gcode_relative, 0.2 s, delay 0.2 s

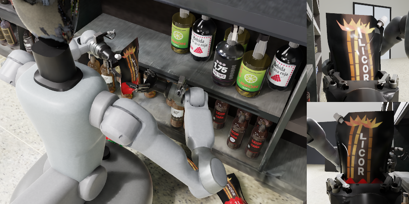R 328 3 578, -18 98 12, 98 18 2, 84. L 329 -2 595, -31 -95 0, -95 31 0, 83. Camera -429 -575 1427, 58 35 -73, 52 -86 0

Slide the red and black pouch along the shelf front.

T1 G91 G1 X0.1 Y0.1 Z-0.5 A0.0 B0.0 C0.0 S43.7
T2 G91 G1 X-0.3 Y0.0 Z0.4 A0.2 B0.0 C0.1 S96.6
